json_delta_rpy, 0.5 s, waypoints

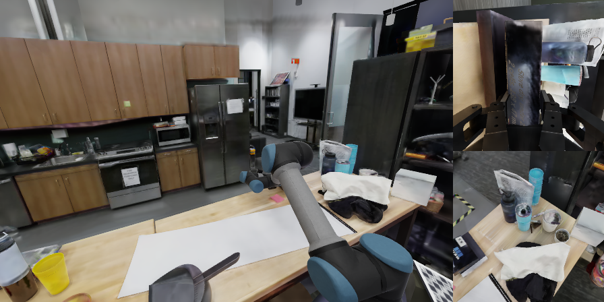R 632 401 67, 61 -73 -29, 19 -22 96, 33. Camera -550 202 683, 84 44 -31, 44 -89 -6

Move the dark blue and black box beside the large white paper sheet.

{"arm": {"position": {"x": -6.6, "y": 9.3, "z": 31.7}, "rotation": {"roll": 0.0, "pitch": -0.5, "yaw": 0.0}, "grip": 0.00}}
